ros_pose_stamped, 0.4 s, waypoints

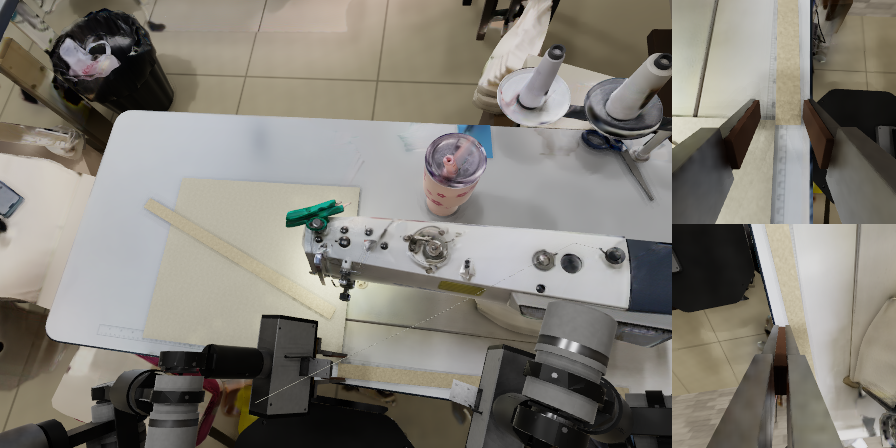R 293 -273 85, 1 0 -100, 98 -19 1, 0. L 304 -45 32, 4 -56 -83, -100 -5 -1, 33. Camera 328 -140 781, 30 17 -94, 14 -98 -13
right_pose: {position: {x: 0.2925, y: -0.2727, z: 0.0852}, orientation: {x: 0.771, y: 0.637, z: 0.004, w: 0.000}}
right_gripper: {position: 0.0000}
left_pose: {position: {x: 0.3040, y: -0.0454, z: 0.0322}, orientation: {x: 0.693, y: -0.658, z: 0.217, w: 0.200}}
left_gripper: {position: 0.0326}

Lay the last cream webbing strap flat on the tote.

left_pose: {position: {x: 0.2991, y: -0.0580, z: 0.0230}, orientation: {x: 0.689, y: -0.660, z: 0.219, w: 0.203}}
left_gripper: {position: 0.0331}
